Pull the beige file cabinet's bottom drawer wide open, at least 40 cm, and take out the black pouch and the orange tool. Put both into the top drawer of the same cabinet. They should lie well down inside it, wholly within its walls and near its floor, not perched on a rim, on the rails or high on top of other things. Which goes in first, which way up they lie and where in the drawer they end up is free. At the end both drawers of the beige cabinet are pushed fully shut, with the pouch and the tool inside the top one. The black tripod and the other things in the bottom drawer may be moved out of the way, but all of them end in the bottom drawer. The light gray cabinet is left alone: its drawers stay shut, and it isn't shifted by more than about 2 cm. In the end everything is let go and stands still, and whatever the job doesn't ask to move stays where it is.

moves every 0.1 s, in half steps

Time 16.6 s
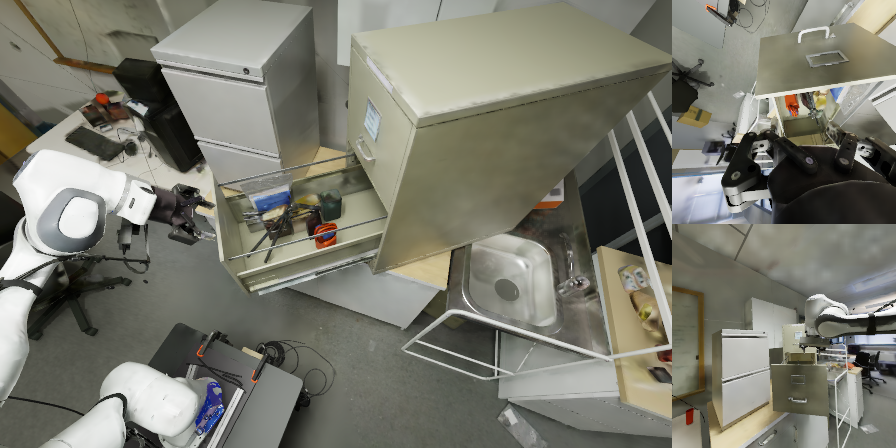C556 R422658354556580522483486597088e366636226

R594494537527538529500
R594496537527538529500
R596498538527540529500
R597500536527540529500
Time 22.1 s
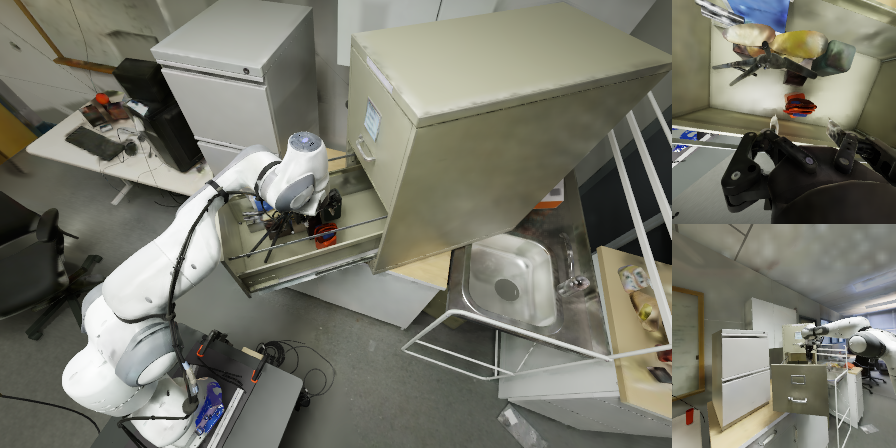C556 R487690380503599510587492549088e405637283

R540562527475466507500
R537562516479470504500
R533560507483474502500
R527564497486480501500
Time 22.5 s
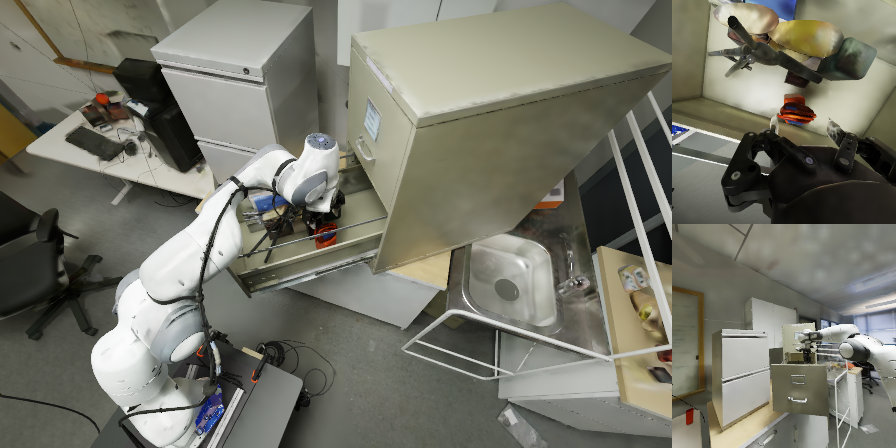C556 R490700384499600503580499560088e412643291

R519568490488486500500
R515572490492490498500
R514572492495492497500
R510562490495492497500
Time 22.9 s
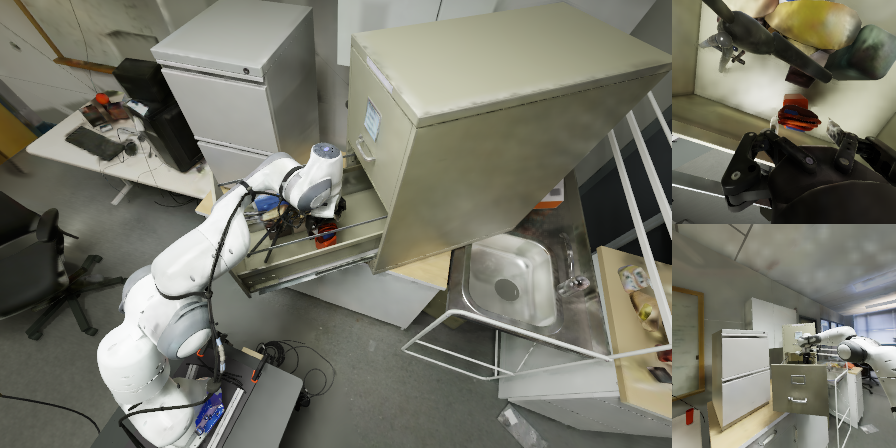C556 R490710384497600501579502562088e413644293

R509556489496492495500
R510548490496492495500
R509544489496492495500
R507538488497492496500
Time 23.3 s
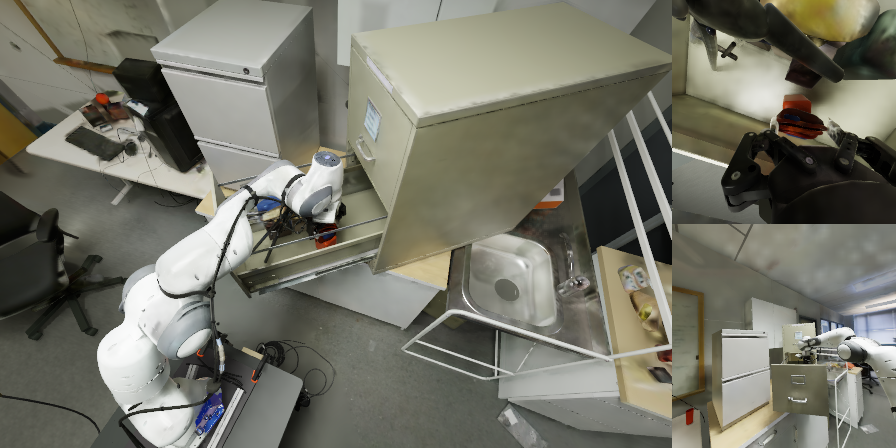C556 R491716384497600500578502562088e413644293

R508532491497492496500
R506524490497494496500
R506522490497494496500
R506522490497494496500
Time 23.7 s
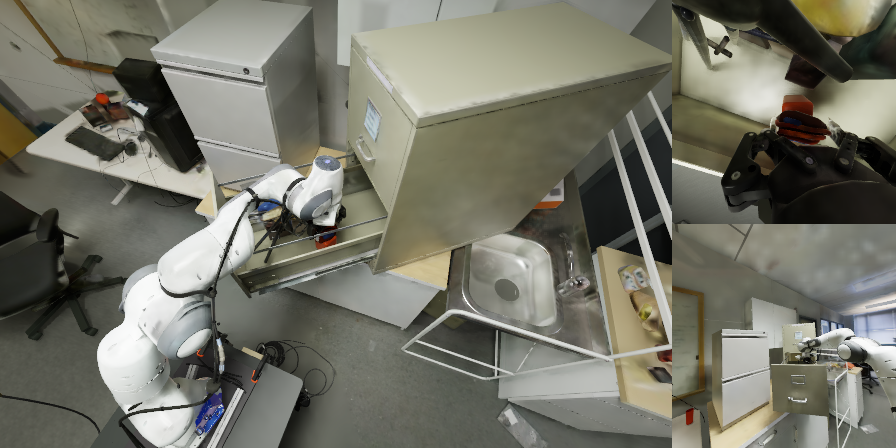C556 R491719384498600500578502562088e413644293

R506524490497494496500
R506520490497494496500
R506514490497494496500
R506510490497494496500
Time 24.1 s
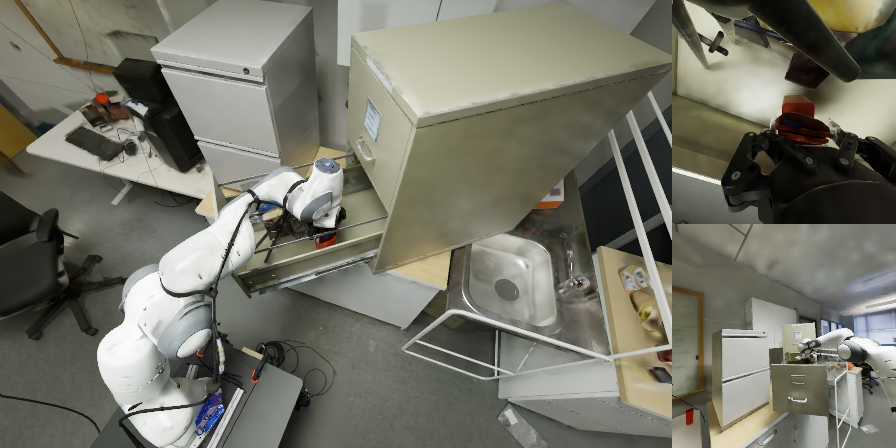C556 R491722384498600500578502562088e413644293

R506506490497494496460
R506506490497494496460
R503504490497494496460
R504502493497496496460
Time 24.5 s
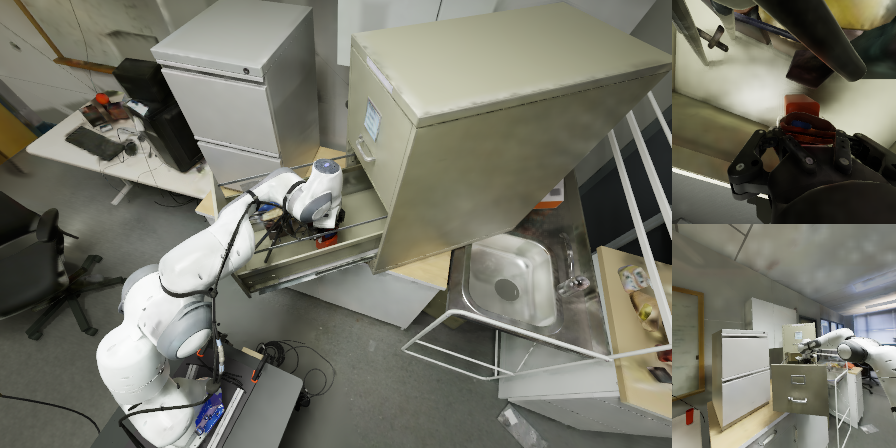C556 R491722383499600499577501563069e413644293

R505502496498498499460
R505502496498498499460
R505502496500498500460
R505502496
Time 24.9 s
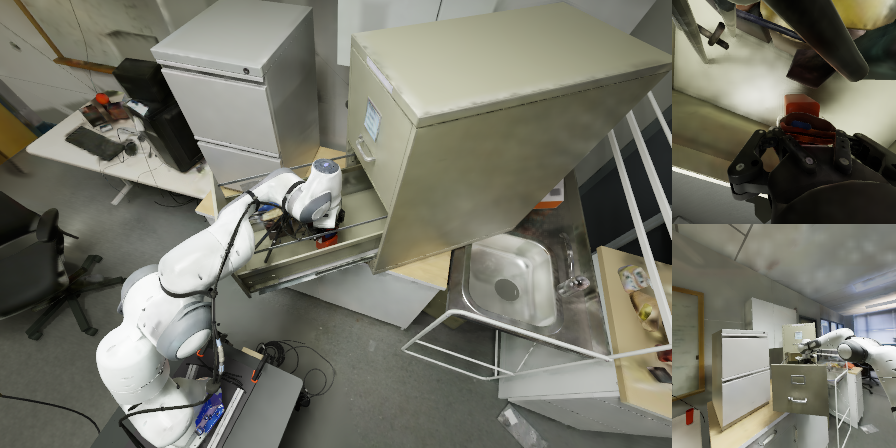C556 R491722383499600499576501565069e413644292

R502502497
R504502497
R502502497
R502502497
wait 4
R503482499498504499490
R504462500497506496490
R518442505498510487490
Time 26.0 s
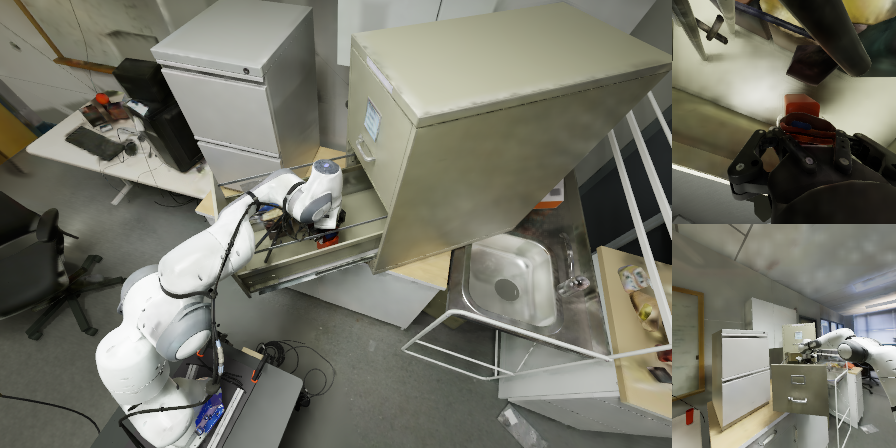C556 R493722382500600498576501565069e413644292

R529422514498514478490
R539396529503518470490
R545378543507522463490
R539362554514520462490
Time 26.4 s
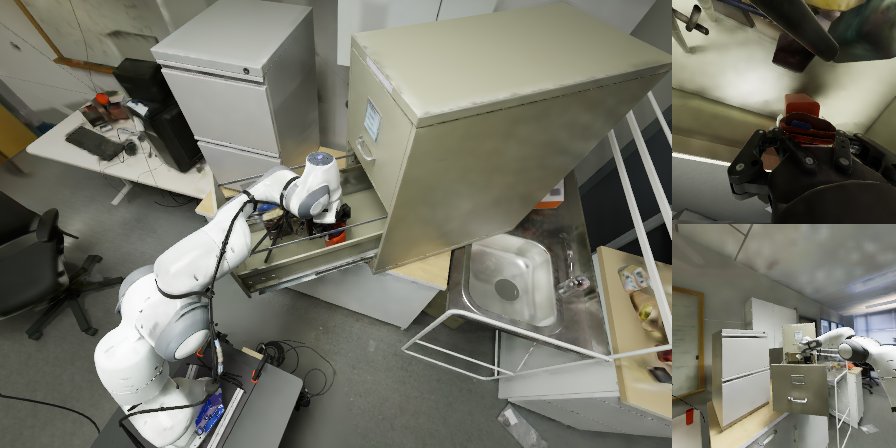C556 R500714382513599497579491560069e412643292

R534354558519516462490
R523344554526510471490
R515336547530504475490
R502324533529492484490
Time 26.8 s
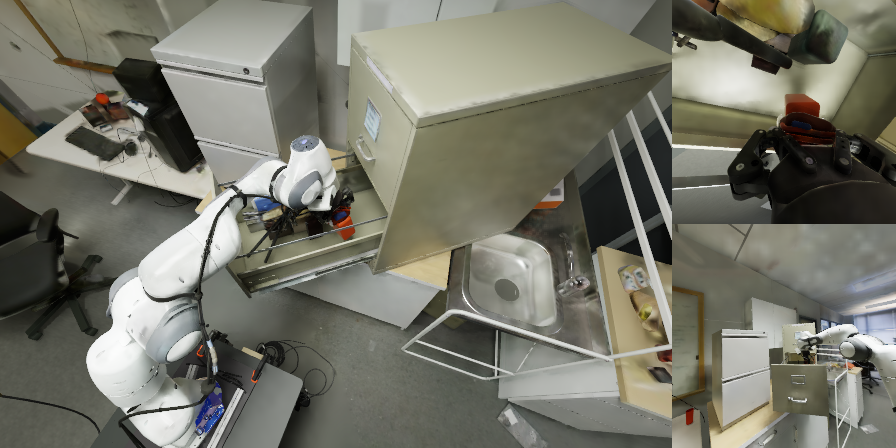C556 R504697388527596506578474557069e409641290

R494360522524494490490
R485356519524484495490
R472352509523472499490
R465338501524460502490
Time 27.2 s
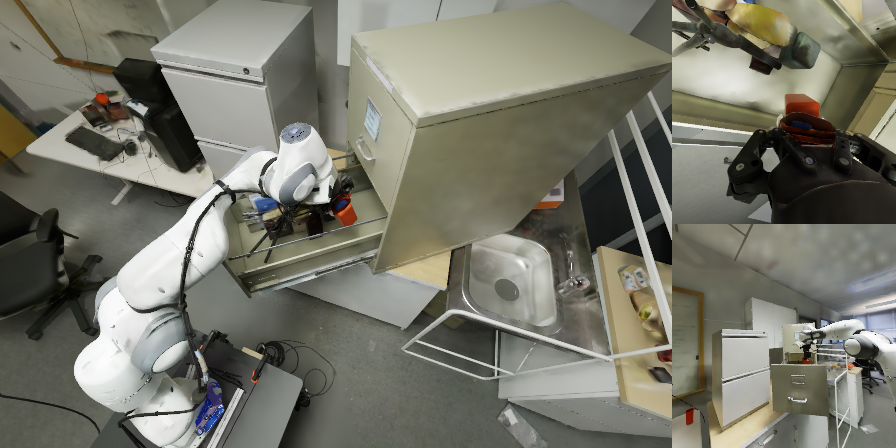C556 R504681388529594517572467561069e407638285

R456334480521452503490
R447336463517448503490
R443350445512448500490
R442364436507448495490
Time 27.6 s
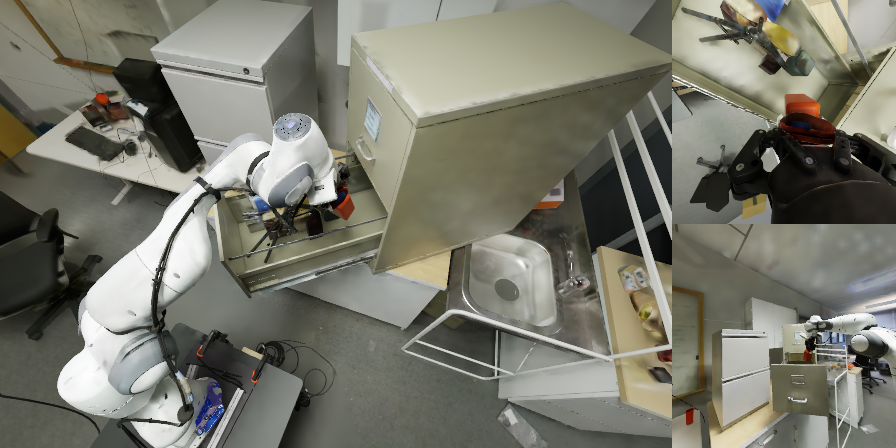C556 R500663380524593528555463575069e404635278

R448390429504454493490
R451412427501460494490
R455434433500466496490
R458452431500470496490
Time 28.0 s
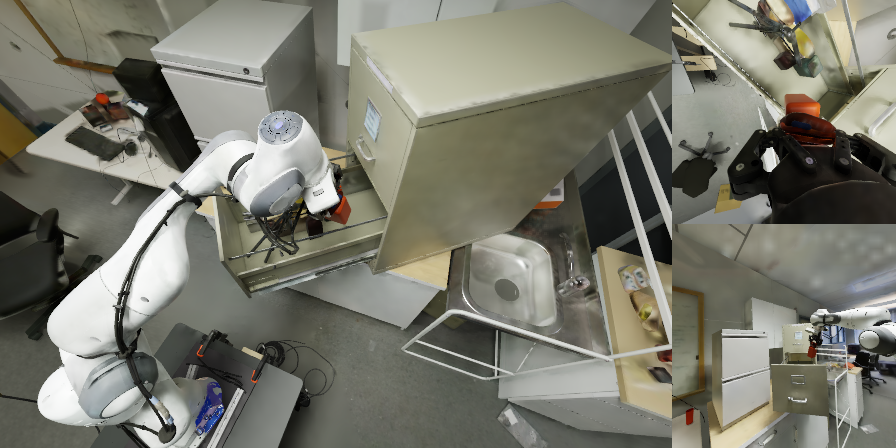C556 R497653367523593530538463585069e399632270

R461464426498474495490
R462470424497476496490
R461480418497480496490
R462490417497482498490
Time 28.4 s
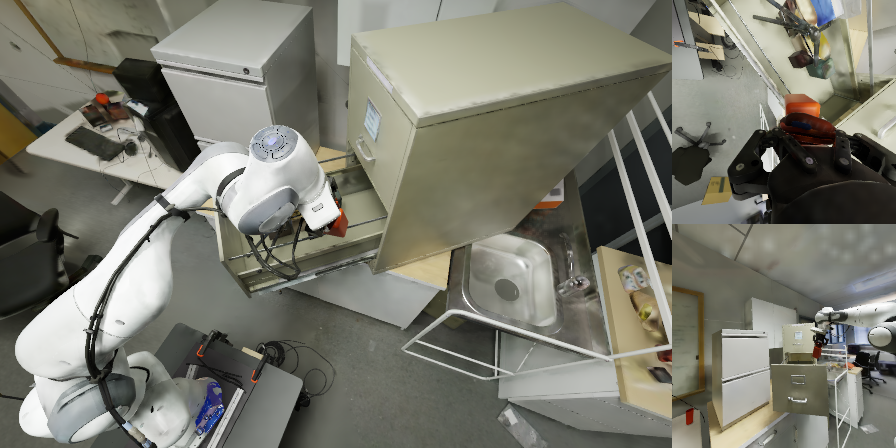C556 R495654355522593528528467590069e394630263

R463496415495484497490
R462508417495488497490
R463516419495490497490
R463520422497492498490
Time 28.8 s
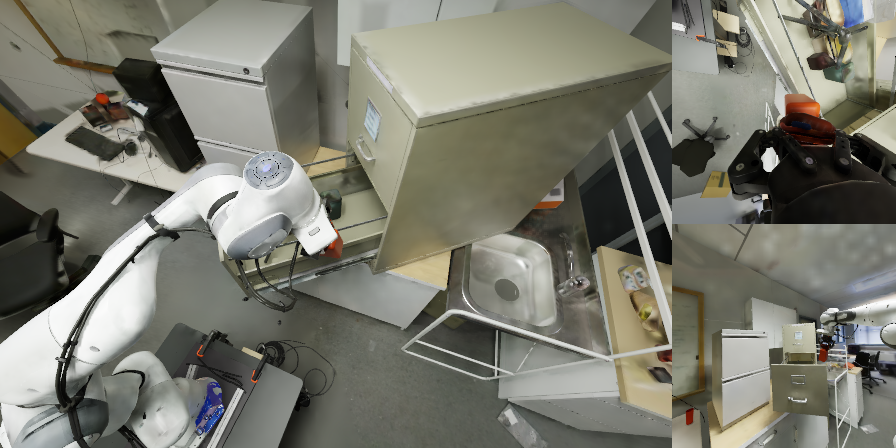C556 R491660341520595523523473593069e387629256

R472506448499494497490
R475510454502496497490
R479514456502496497490
R477524451501496498490
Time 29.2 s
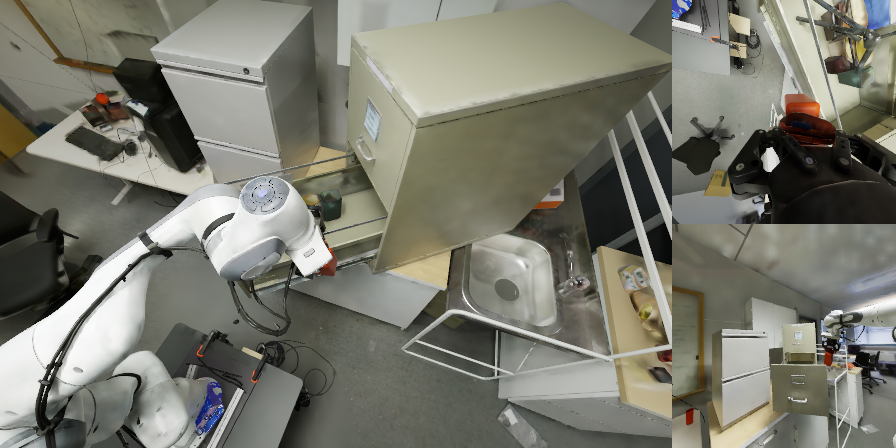C556 R488668332518596520522477595069e382629250

R482512462
R480514461504500497490
R480518461504502497490
R477526455501502498490
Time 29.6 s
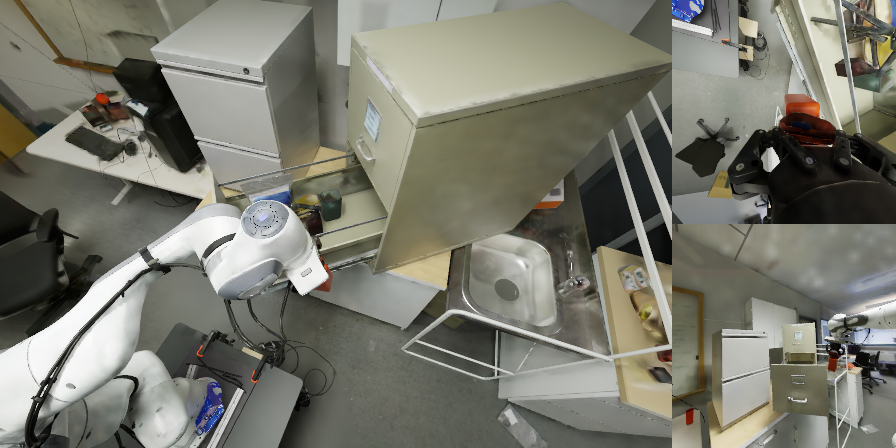C556 R485677324515597517522480595069e377629246

R482514467
R482516467503502499490
R483520465504504500490
R481528460504506500490
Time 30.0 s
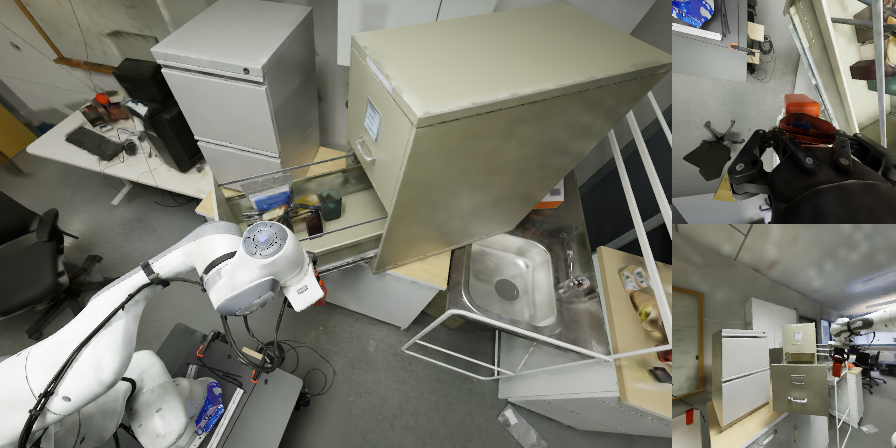C556 R481686317513598514524484596069e373630242

R487514470505506498490
R484516468505506498490
R482518467504508500490
R479528463504510500490
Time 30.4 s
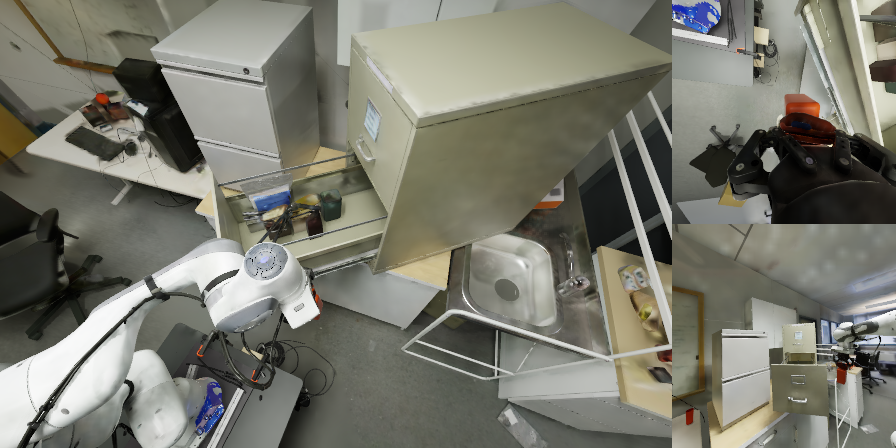C556 R478696311510599511527486595069e370631239

R488514473505508498490
R488516473505512498490
R486520472504514500490
R483528465503516502490
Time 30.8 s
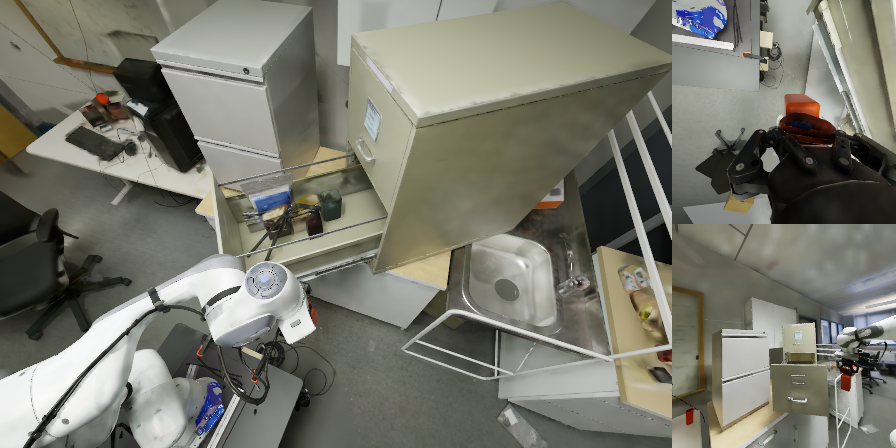C556 R474705305507599510530489595069e366632237

R489514475504514500490
R489516475504516500490
R488520473504518500490
R486528467504520500490
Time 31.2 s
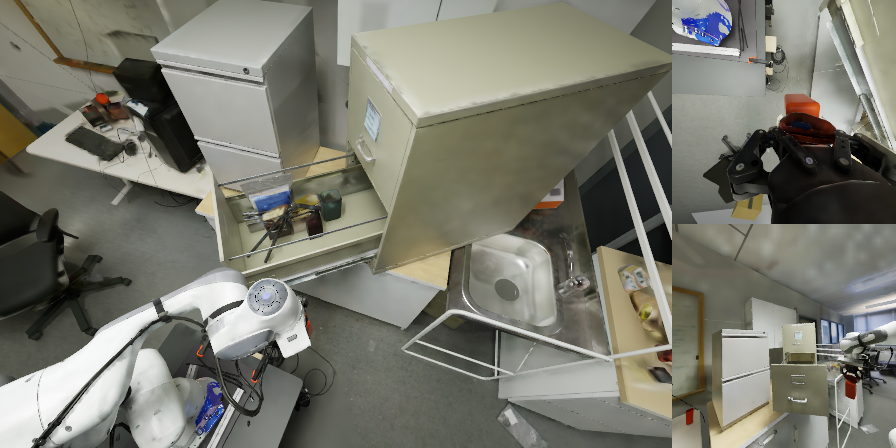C556 R470715299504600508535491593069e364633236

R491514475505518498490
R491516475504518500490
R490520474503520499490
R488528468502522501490
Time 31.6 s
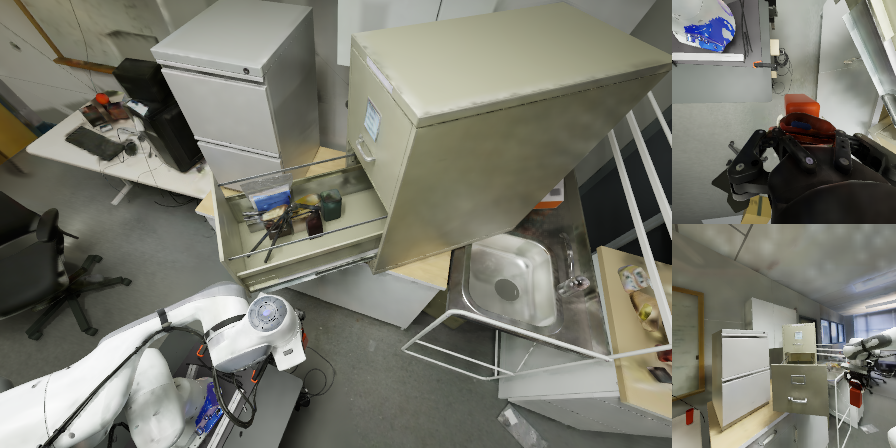C556 R467725293501600506541494591069e361634235

R495514476503518499490
R494518474503518499490
R495520472503520499490
R494530467503522499490
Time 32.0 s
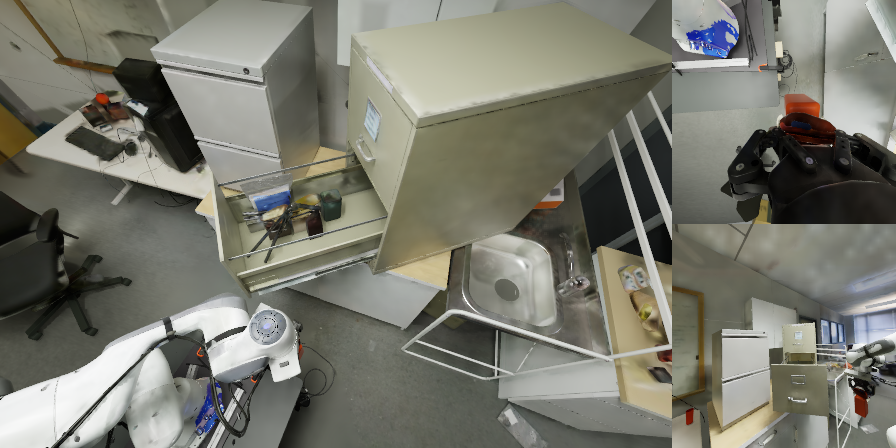C556 R463734287498600504546497589069e360634235

R499516474503520499490
R497518473501520498490
R498522471501522498490
R496530466498524499490
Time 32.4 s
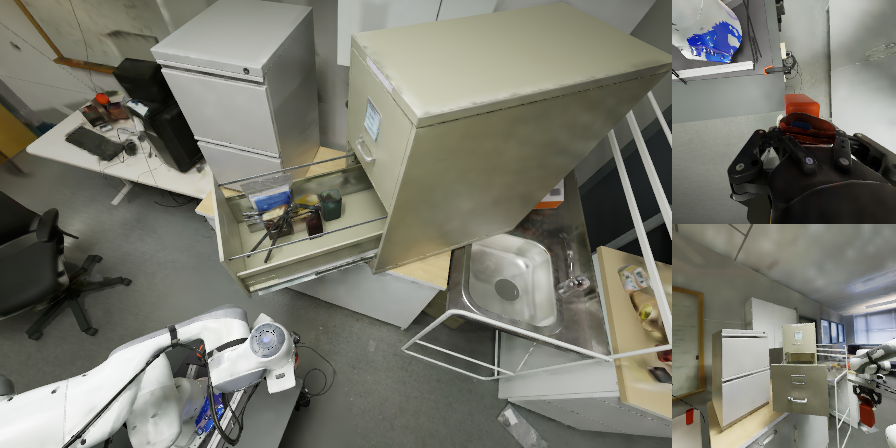C556 R459744281496600502552500586069e358635235

R501518473501520498490
R501522473500522500490
R503526470498522499490
R503534465497524501490
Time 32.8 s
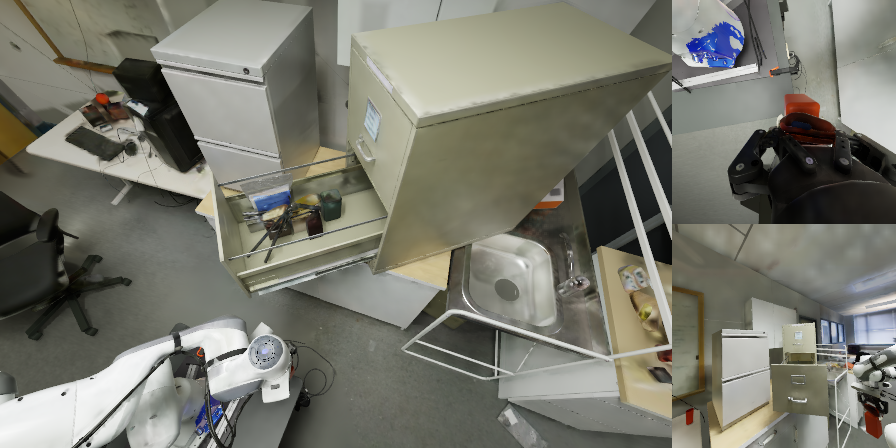C556 R455753276494600500557503582069e358635237

R503544463497524501490
R503550463495524502490
R509540468496522500490
R515546474496520500490
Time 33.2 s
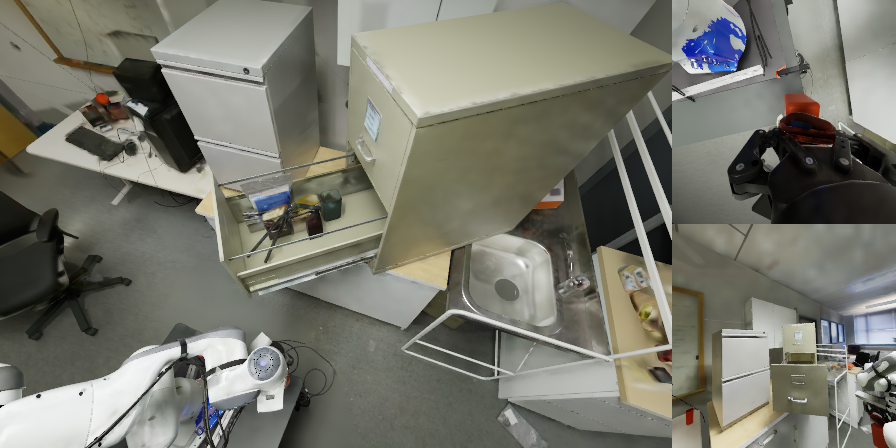C556 R451763270492600498563507577069e360633239

R521554479497518498490
R526536487498514499490
R529538489498512499490
R533534491498512499490
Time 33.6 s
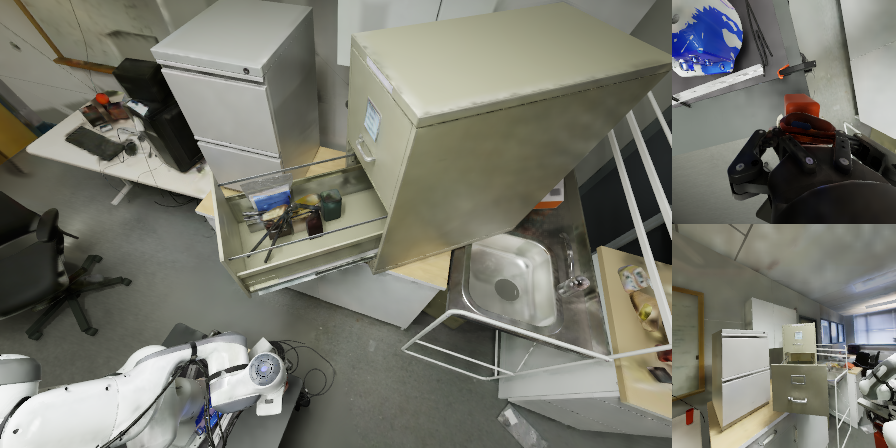C556 R449773268491600498565507576069e366631242

R536524493497512498490
R536524493497510498490
R537520495497510498490
R537518495499510497490
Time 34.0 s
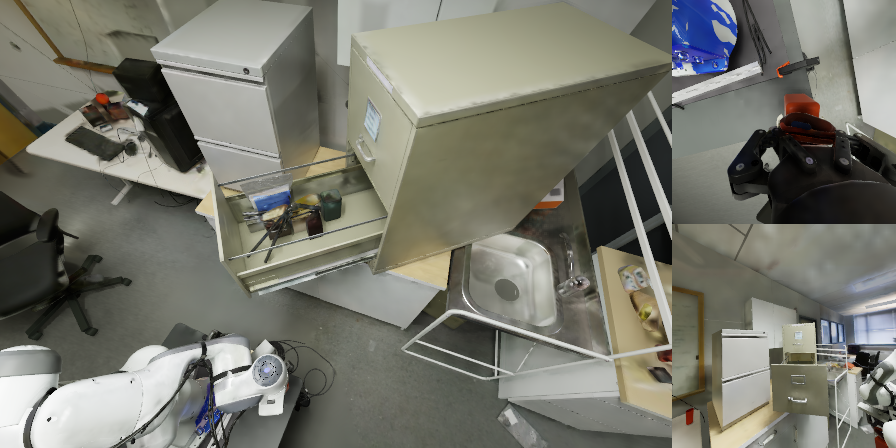C556 R449779268490600498565508575069e374630245

R537508495499510497490
R536504497499510497490
R535502499499508497490
R537502500499508497490
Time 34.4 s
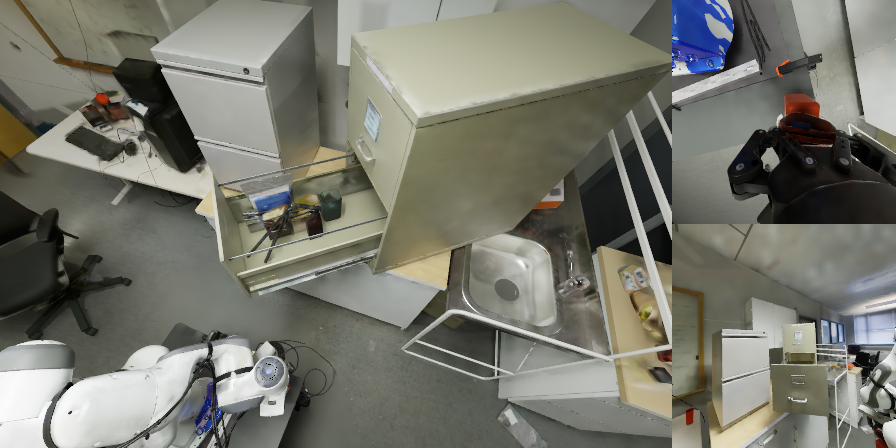C556 R449782267490599497566509575069e378629247

R536502502500508496490
R536502502500508496490
R536502502499508497490
R534496501499508497490
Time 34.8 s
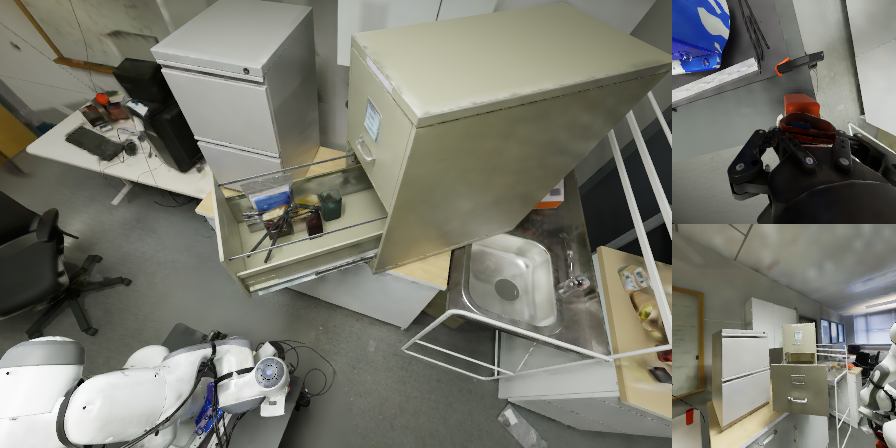C556 R449785267490599497566508575069e381629248

R535492503499508497490
R535490503499508497519
R535490503499508497519
R535490503499508497519
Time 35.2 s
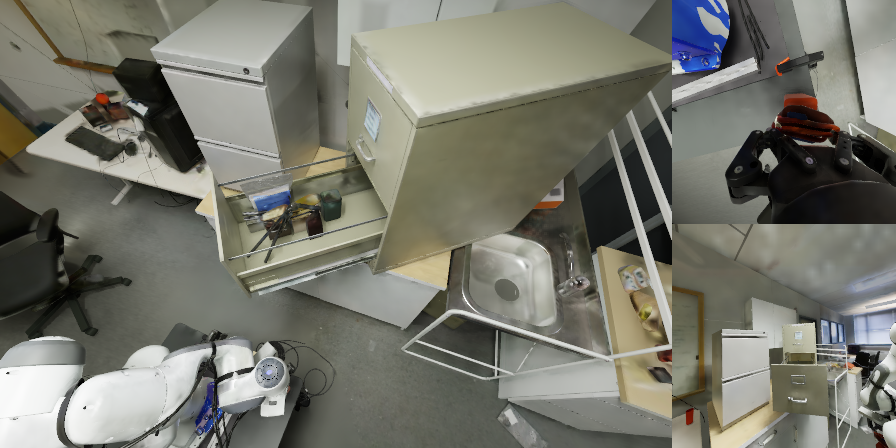C556 R449785267491600497566508575080e382629248

R533492502499508497512
R529494502499506497500
R520496502
R511500501
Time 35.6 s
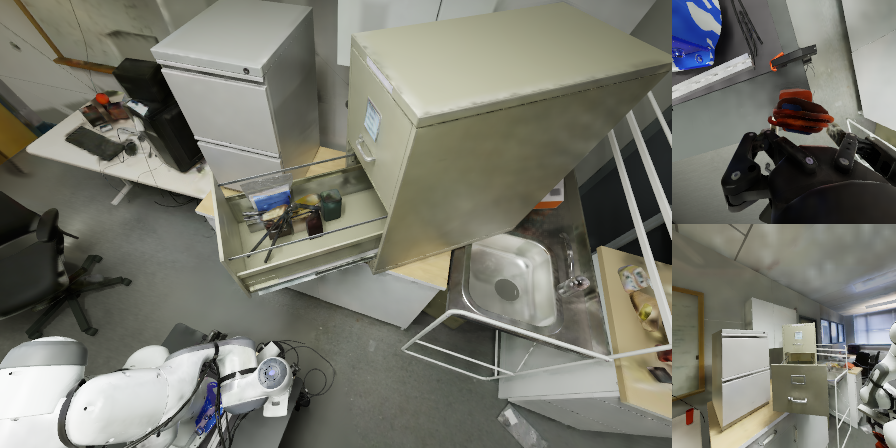C556 R453783267492600498568507573087e382629248

R503502502
hold
hold
hold
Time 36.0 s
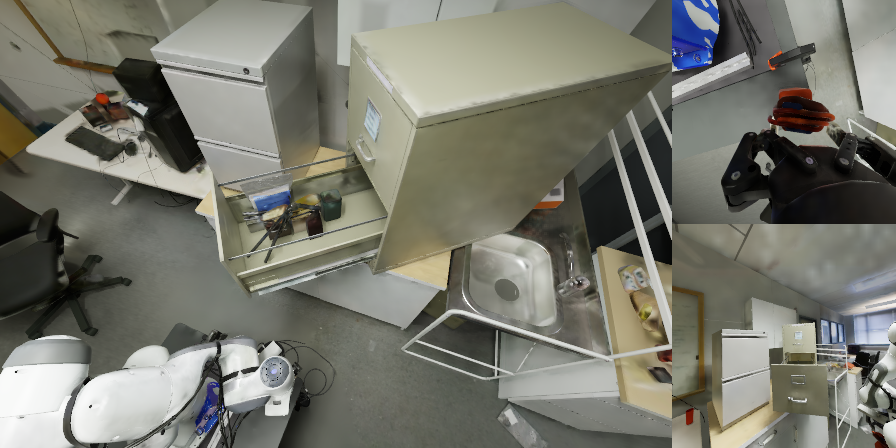C556 R454784267492600497568507572087e384629248

hold
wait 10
R500470500
R502442501
R503406502
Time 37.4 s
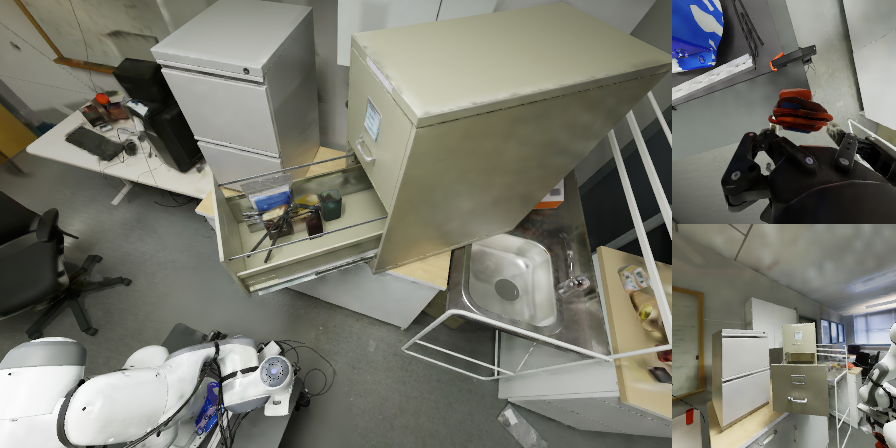C556 R453781267491600497568508573087e380629247

R510376503
R512368507
R511374509
R511380525503506499500
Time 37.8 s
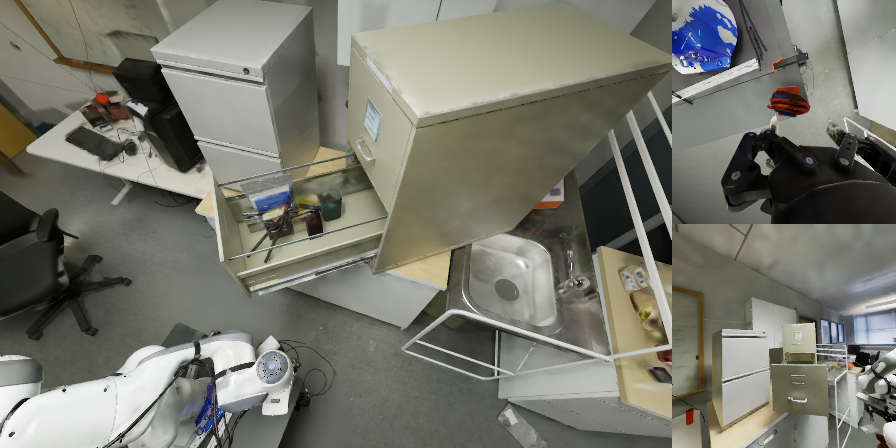C556 R455765268492600497568507573087e366632241

R515386543504512500500
R522384572508516502500
R527382591509518505500
R531380604509518505494
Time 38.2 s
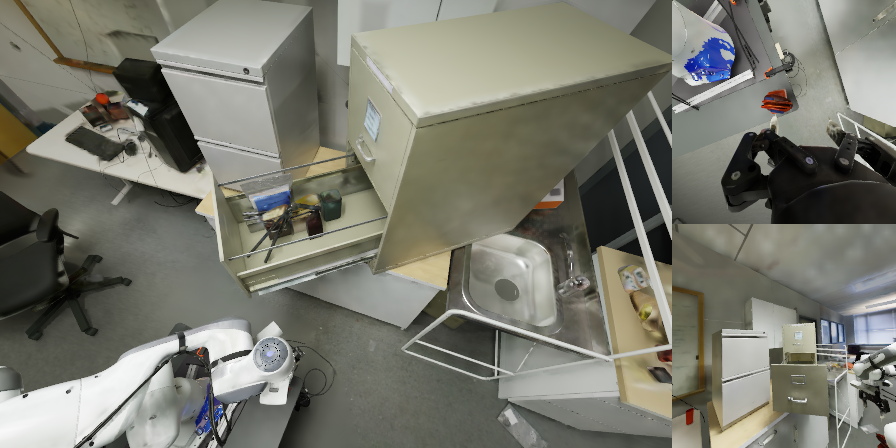C556 R459748277494600501573504568087e359634238

R534380611508518507494
R536382612509520508500
R538384613509520509500
R539388614509520509500
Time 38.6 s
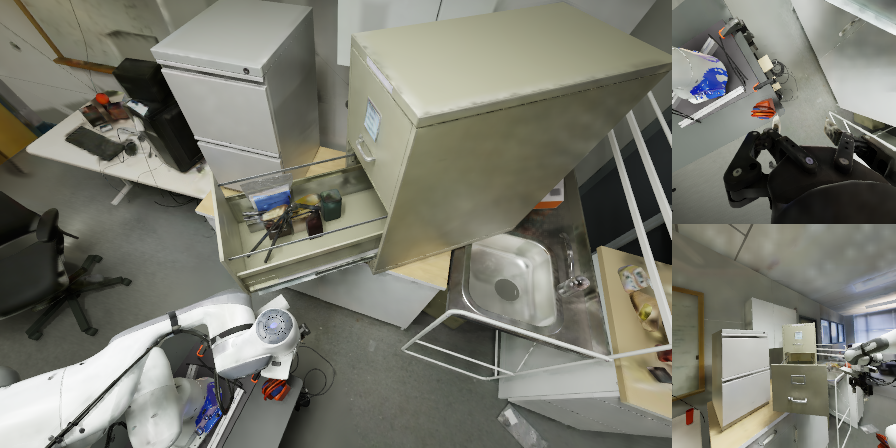C556 R464730292495600506580501560081e362633239

R540390616509518512500
R541392619509518512500
R543392620509518512500
R543392623509516512500
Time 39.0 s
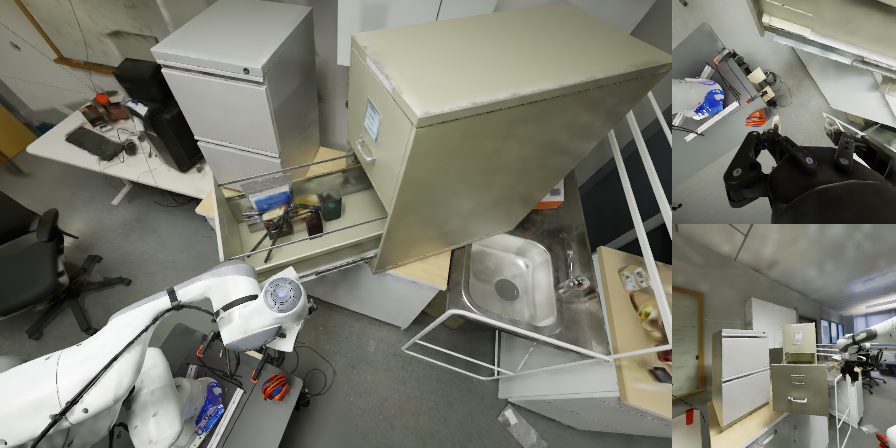C556 R469714307494599512585499552081e368631243

R543392625510516510500
R542392626512516511500
R542392626512516511500
R543392627511514513500
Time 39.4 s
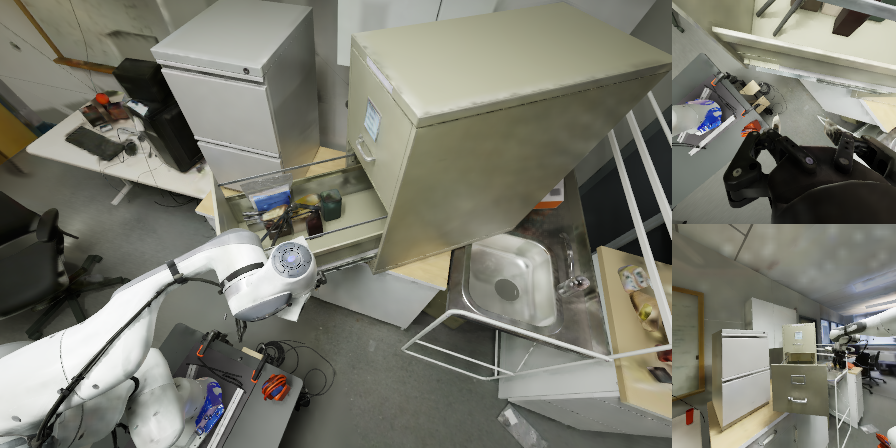C556 R475698323495598518590497544081e376629248

R543392627511514513500
R543394632514514512500
R543398636514512512500
R540408642514510512500
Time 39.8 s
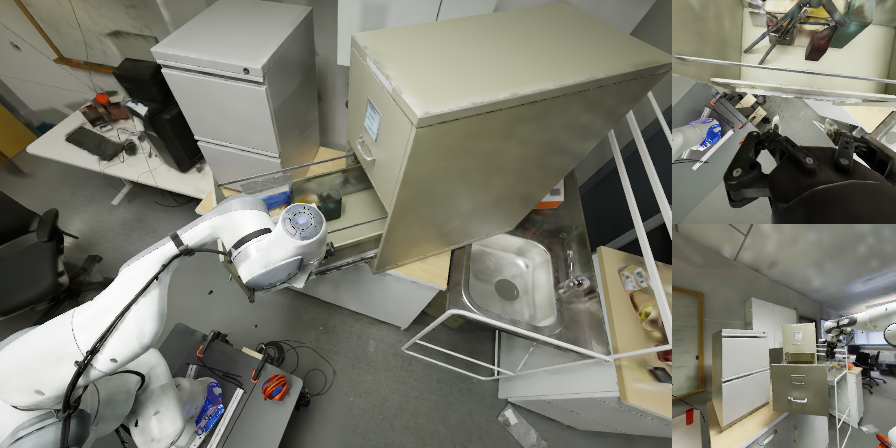C556 R480682340495597525593496537081e385629256

R538416645514508512500
R532438635514506512500
R526458618512502511500
R521474597510500510500
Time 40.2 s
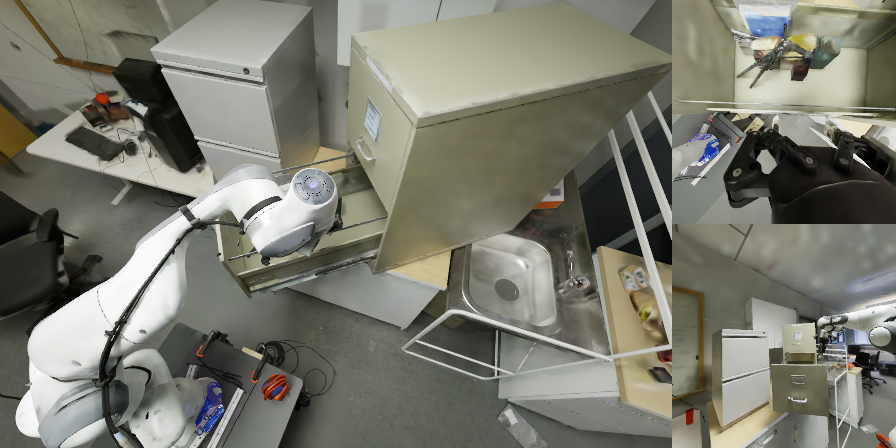C556 R485673356494595530595496532081e394630264

R515482580509500508500
R510484568509500508500
R506486551508498507500
R504488546508498507500
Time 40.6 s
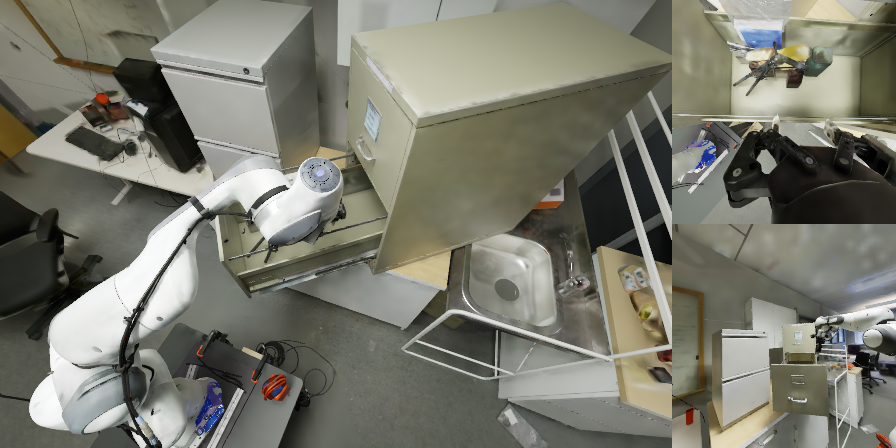C556 R486671363494594532595496531081e398631267

R503492543508498507500
R501494544508498507500
R501494544508498507500
R502494545508498507500
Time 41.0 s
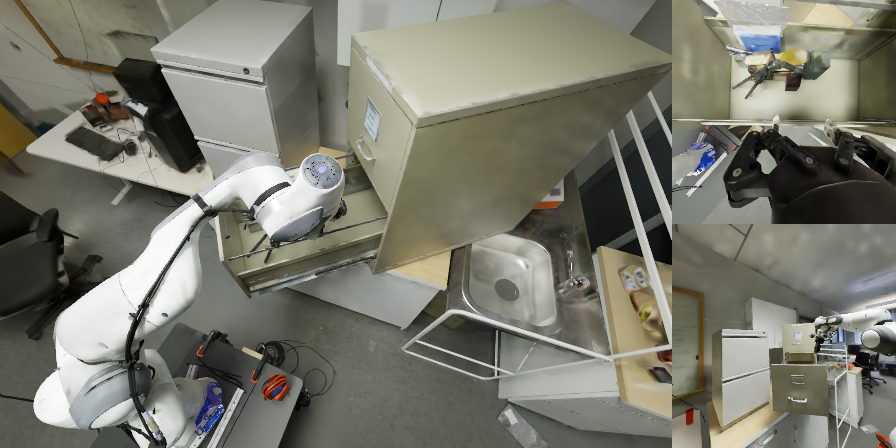C556 R487671366493594533595496531081e400632269

R502494545508498507500
R504494541506498506500
R503496536506498506500
R501496531506498506500
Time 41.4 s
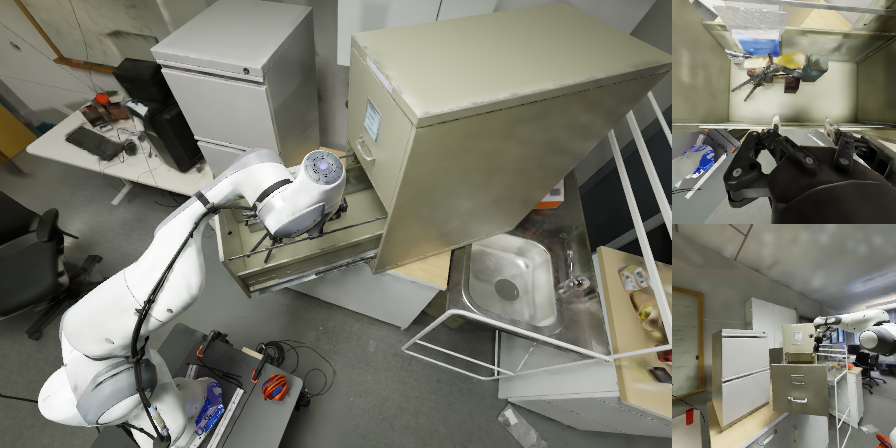C556 R487671368493594534595496531081e401632270

R500496525506498506500
R500496525506498506500
R498496524506498506500
R501498519
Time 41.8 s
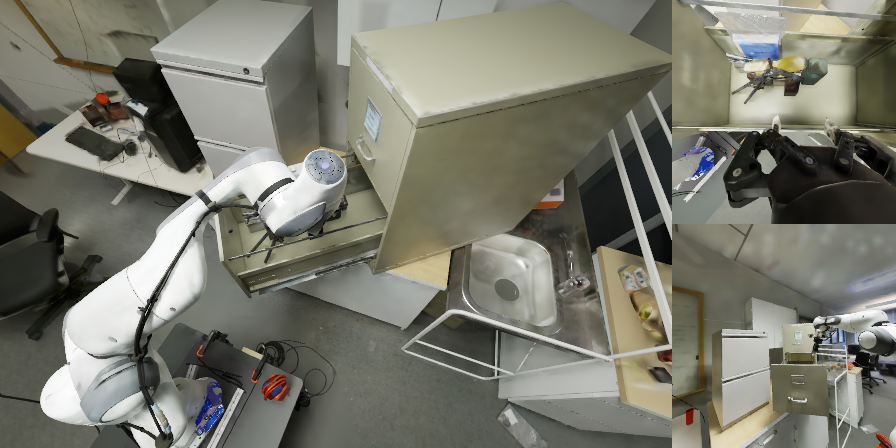C556 R487670370492593536595496531081e402632271

R503500511
R503500504
hold
R498498495
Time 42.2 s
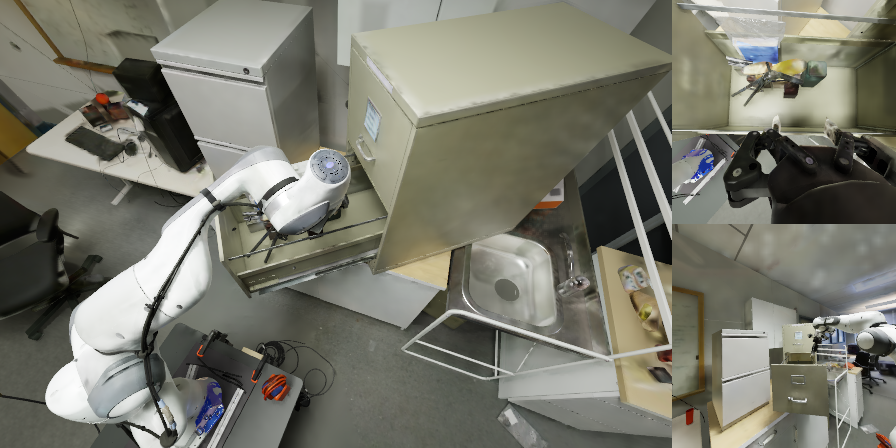C556 R488670372491593537595497532081e403633272

R497498494
R497500496
R497500496
R497502498
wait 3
R495526509494504499500
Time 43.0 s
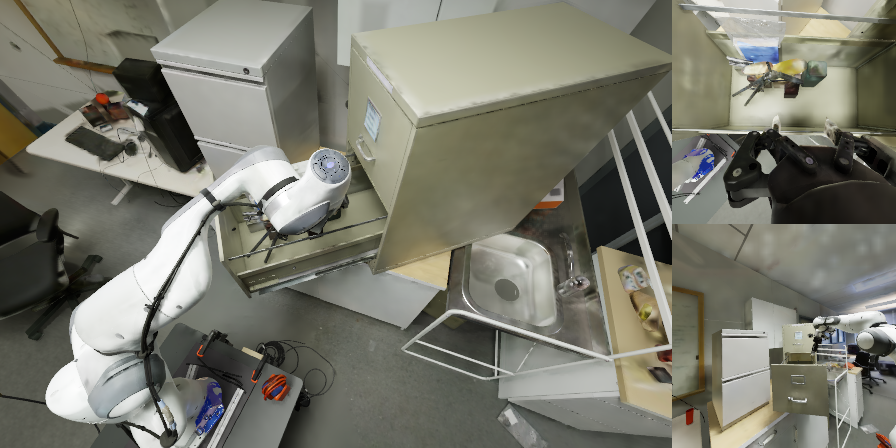C556 R487670372490593536595497532081e403633272

R492550518487508499500
R492576530479512500500
R497594537476514498500
R502586538478514494500
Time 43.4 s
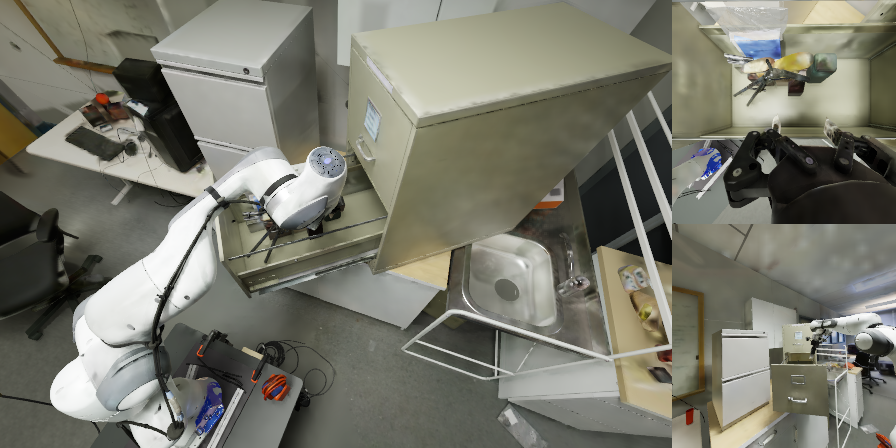C556 R484679375489595529596503529081e404634275

R508588539477512492500
R510588535476510489500
R511570529481508489500
R514574528480502487500
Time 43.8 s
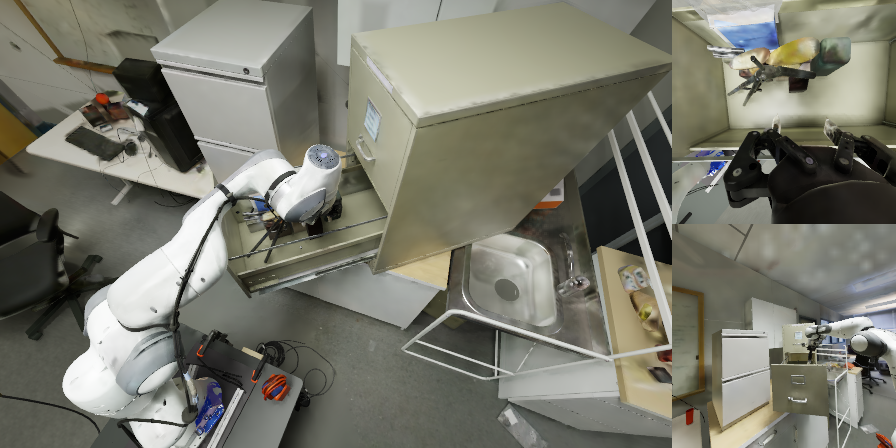C556 R483691379490598518597505525081e407636279

R516580525478498483500
R515568522482498483500
R513576526482496483500
R512584527482494483500
